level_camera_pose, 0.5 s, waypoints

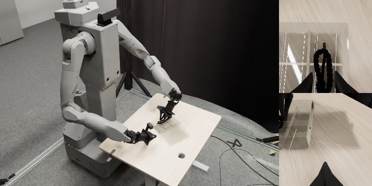R 107 1273 1328, 79 40 46, 50 0 -86, 0. L 172 1280 1510, -45 85 -29, -53 1 85, 32. Camera 1323, 0 56 83, 100 0 0
R527818582579540546550500414000 L543820627455585471447501585032

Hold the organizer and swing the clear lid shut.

L543814628455585472447500585034
